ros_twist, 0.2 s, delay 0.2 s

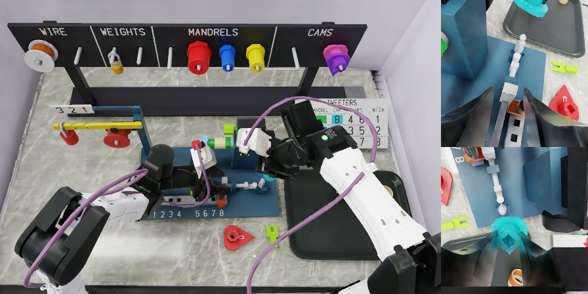R 321 -149 165, 19 46 -87, 98 -16 14, 30. L 320 -31 95, 18 -96 -22, -96 -22 17, 42. Camera -24 5 951, 46 -3 -89, -2 -100 3

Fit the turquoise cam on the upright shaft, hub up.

right_twist: {linear: {x: 0.022, y: 0.012, z: -0.089}, angular: {x: 0.06, y: -0.02, z: -0.01}}
right_gripper: {position: 0.000}
left_twist: {linear: {x: 0.000, y: 0.000, z: 0.000}, angular: {x: 0.00, y: 0.00, z: 0.00}}
left_gripper: {position: 0.042}
